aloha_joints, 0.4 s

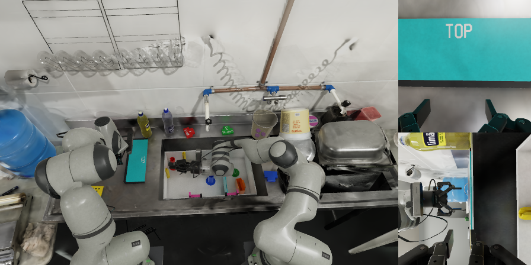R joints -24 78 48 -108 84 136 -86, 495 146 21, 13 99 0, 0 0 -100, 30. L joints 16 26 -4 -124 4 150 97, 551 425 41, -1 0 -100, -100 -1 1, 84. Camera -122 16 1250, 56 -3 -83, -5 -100 0
[0.287, 0.449, -0.072, -2.169, 0.073, 2.623, 1.700, 0.95, -0.426, 1.355, 0.839, -1.879, 1.459, 2.369, -1.498, 0.33]

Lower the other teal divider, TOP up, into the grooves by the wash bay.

[0.292, 0.517, -0.068, -2.152, 0.085, 2.677, 1.698, 0.96, -0.425, 1.355, 0.839, -1.878, 1.459, 2.369, -1.498, 0.34]
